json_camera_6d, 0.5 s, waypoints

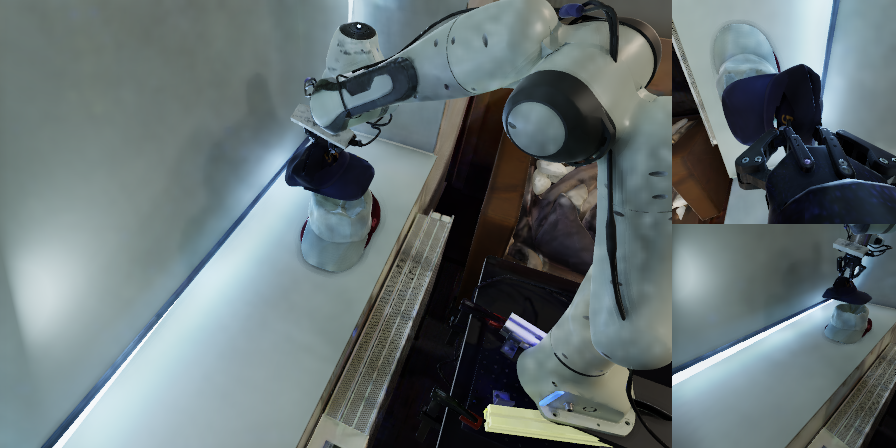R -35 -189 1085, -22 49 84, -86 -50 7, 36. Camera 905, 0 -67 -75
{"arm": {"position": [-0.035, -0.189, 1.085], "rotation": [-0.454, 0.712, -0.536, -0.863, -0.500, 0.067], "gripper": 0.036}}

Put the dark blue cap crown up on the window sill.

{"arm": {"position": [-0.096, -0.064, 0.970], "rotation": [-0.495, 0.700, -0.515, -0.837, -0.543, 0.067], "gripper": 0.000}}
